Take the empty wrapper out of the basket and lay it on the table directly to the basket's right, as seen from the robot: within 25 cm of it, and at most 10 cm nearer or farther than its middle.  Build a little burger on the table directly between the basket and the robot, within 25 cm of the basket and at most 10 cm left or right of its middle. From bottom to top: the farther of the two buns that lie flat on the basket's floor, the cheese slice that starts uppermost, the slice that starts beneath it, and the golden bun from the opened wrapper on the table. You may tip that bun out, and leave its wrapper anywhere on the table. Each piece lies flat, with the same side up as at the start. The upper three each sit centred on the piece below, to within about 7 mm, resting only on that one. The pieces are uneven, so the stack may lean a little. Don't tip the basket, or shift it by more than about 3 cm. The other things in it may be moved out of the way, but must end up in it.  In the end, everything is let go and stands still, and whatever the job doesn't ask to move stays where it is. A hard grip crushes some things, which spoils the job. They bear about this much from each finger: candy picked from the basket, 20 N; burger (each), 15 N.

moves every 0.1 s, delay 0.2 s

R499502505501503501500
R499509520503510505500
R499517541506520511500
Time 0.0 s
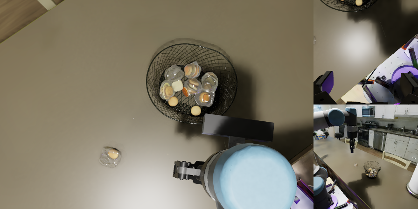C583 R523677242502600498599498486085

R501527563509530517500
R506533581511539521500
R513535590512543524500
R520533590513544525500
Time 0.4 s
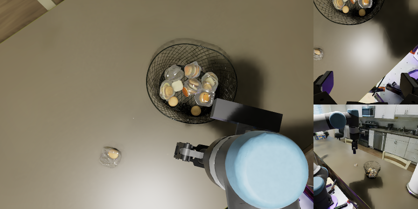C583 R523681252492600505595509469085

R523528580512539523500
R522522562509531519500
R516515540506520513500
R511510523503512508500
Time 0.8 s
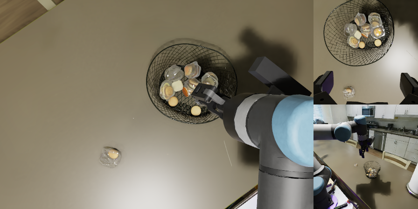C583 R527688273477595521575531441085

R506507511501506504500
R503505505500503502500
R502504502
R501504500
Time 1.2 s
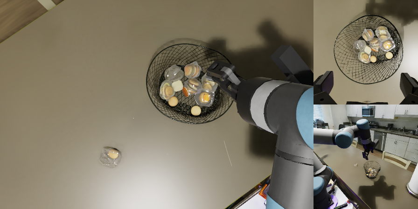C583 R530690279474593527567537436085

R501503500
R500502499
R500501499
hold
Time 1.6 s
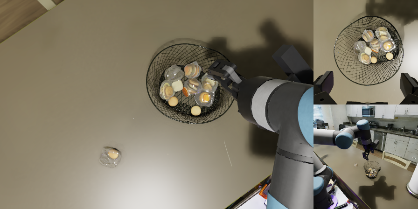C583 R530690279473593527566538435085

hold
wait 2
R500499500500500500460
R500499500500500500460
R500499500500500500460
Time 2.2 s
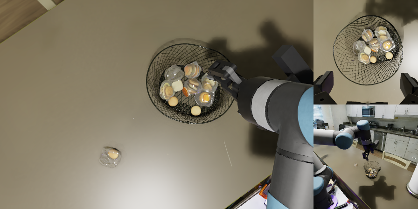C583 R530691279473593526566537435085

hold
R500499501500500500460
R500499501500500500464
R500499501501500500478
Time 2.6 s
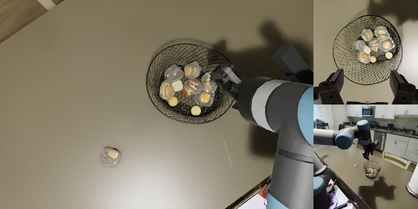C583 R530691279473593526566537435046

R500499501500500500479
R500500500500500500486
R498504504
R494517512
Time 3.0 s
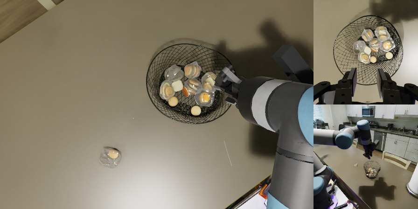C583 R530690279473593526566537435024

R486535524
R477556535
R467577541
R458592541
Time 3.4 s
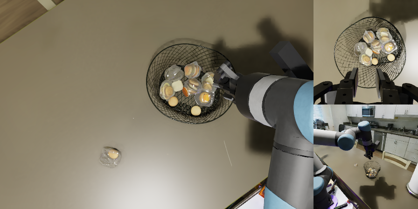C583 R528695283473593526566538435024

R452600536
R451600527
R455590518
R464571509
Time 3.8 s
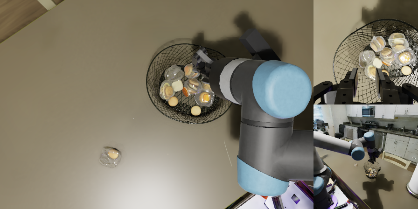C583 R519716294473593526566538435024

R475548503
R485529500
R492516498
R496509498
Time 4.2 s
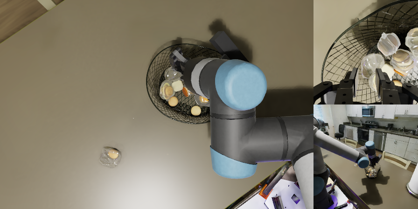C583 R511732297473593527566538435024

R498505498
R500502498
hold
R501498499
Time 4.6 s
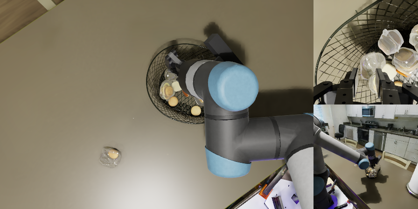C583 R509734296473593526566537435024

R501498500
R501497500
R501497501
R501497501
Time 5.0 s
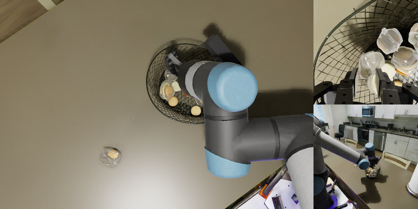C583 R509735296473593526566537435024

R501498501
R501498502
R500499502
hold
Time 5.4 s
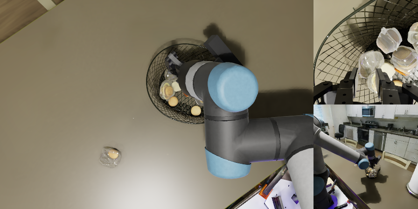C583 R510734296473593526566537435024

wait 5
R498508501
R494521505
R491528506
R492525504
R494519502
R496512500
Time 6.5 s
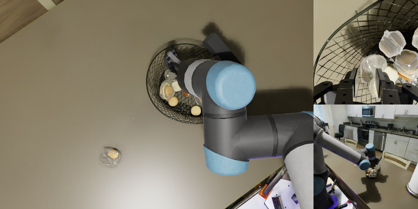C583 R508738298473593526566538435024

R498507498
R498505498
R499503497
R499503497
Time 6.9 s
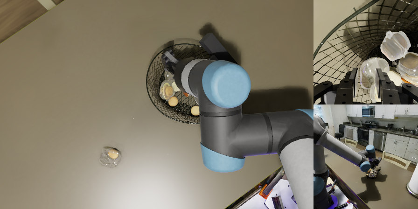C583 R508740299473593526566538435024

R499502498
hold
hold
hold
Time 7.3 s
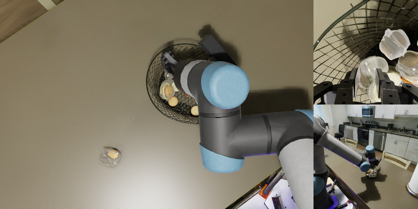C583 R507741298473593526566537435024

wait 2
R500499501500499500479
R500499501500499500479
R499498502500499500479
R499498502
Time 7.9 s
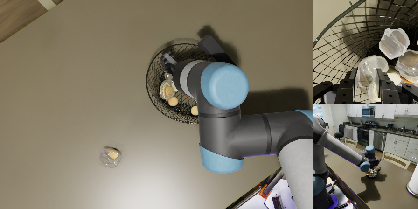C583 R507741298473593526566537435024

R498498503501500500489
R498498502501500500495
R500493500501500500495
R502488498500500500495
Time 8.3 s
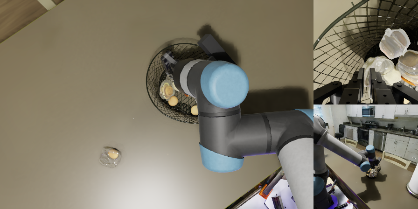C583 R507741298473593526566537435008

R502488498
R504484497
R505481497
R506478497
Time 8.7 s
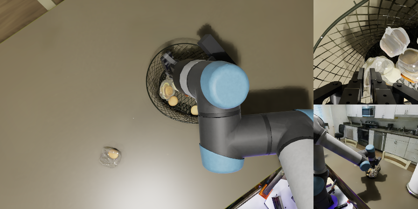C583 R507739297473593525566537435008

R507476496
R506480497
R505485499
R503490500
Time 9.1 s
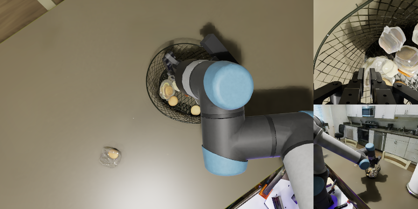C583 R508735296473593525567537435008

R502493501
R501495501
R501496502
R501497502
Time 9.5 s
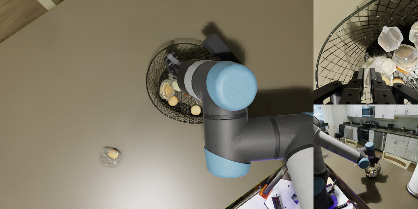C583 R509733296473593525567537435008

R501498501
hold
hold
hold
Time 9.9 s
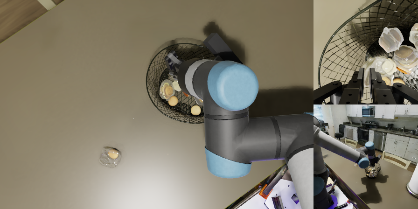C583 R509732296473593526566537435008

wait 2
R504494503
R516476509
R533451515
R549426518
R559408516
